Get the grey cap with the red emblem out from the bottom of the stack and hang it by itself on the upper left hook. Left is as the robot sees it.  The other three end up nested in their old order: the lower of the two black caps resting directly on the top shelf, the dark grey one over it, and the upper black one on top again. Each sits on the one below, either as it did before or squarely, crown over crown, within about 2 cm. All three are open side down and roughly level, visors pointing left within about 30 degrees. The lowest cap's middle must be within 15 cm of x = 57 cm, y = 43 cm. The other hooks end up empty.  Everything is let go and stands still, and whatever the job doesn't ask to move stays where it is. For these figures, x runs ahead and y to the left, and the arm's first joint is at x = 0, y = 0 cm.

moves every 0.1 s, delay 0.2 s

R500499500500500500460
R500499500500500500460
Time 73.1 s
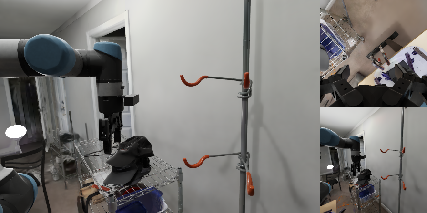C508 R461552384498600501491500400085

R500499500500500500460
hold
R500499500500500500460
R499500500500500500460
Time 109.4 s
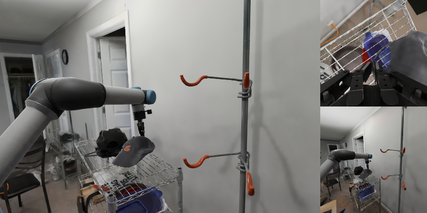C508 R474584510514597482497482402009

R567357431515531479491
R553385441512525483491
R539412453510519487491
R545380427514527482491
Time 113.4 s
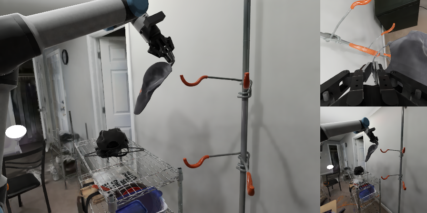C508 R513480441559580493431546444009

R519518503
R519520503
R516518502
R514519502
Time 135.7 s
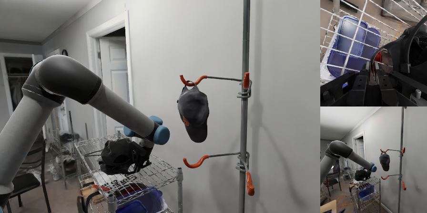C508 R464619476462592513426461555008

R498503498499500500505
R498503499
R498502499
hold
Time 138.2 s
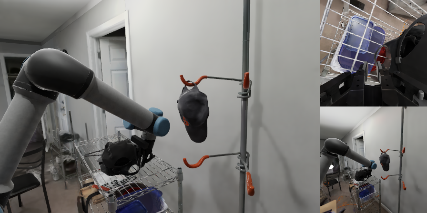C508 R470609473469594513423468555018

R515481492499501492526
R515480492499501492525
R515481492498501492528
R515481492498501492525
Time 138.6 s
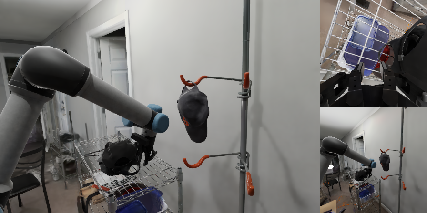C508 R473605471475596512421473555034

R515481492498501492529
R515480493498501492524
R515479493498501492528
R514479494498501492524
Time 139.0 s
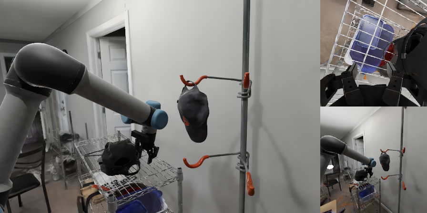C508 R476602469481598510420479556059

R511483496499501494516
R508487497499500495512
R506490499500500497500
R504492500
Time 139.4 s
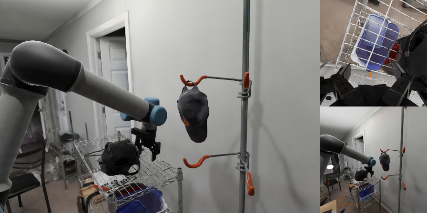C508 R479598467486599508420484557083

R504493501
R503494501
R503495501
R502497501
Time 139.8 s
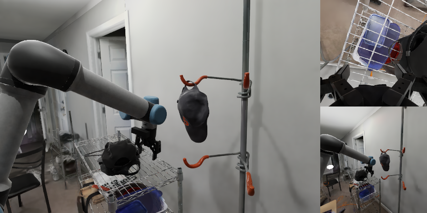C508 R479597467488599507419486557085

R501498500
hold
hold
hold
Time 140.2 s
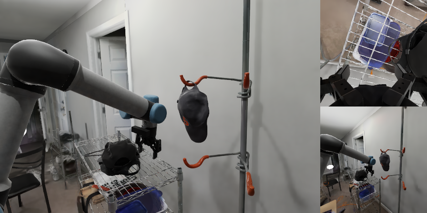C508 R480596467488599508419486557085

hold
hold
hold
hold
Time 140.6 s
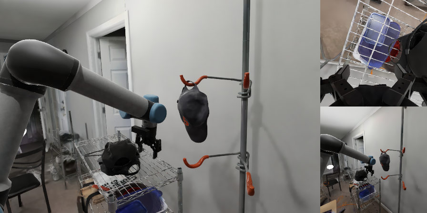C508 R480596467489599508419486557085

hold
hold
hold
hold
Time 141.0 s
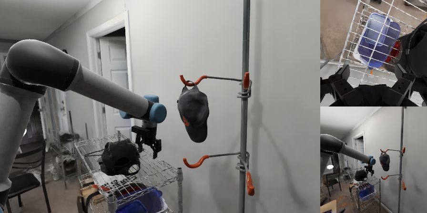C508 R480596467489599508419486557085

hold
hold
hold
hold
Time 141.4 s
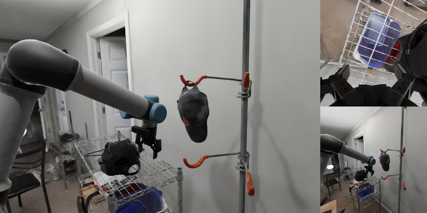C508 R480596467488599508419486557085

done
